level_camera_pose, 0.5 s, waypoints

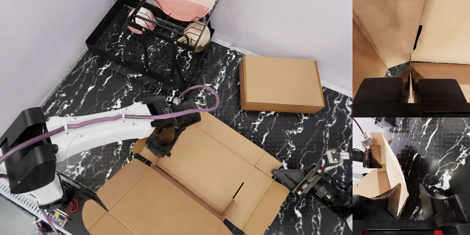R 307 699 89, -61 31 73, 57 81 13, 42. L -56 697 145, 0 100 0, 87 0 -49, 1. Camera 750, -1 94 35, 100 1 0
R577675272439531573557581513042 L486674286500600500587500451001

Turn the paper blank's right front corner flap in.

R574672277441531575561578516042 L486674286500600500587500451000
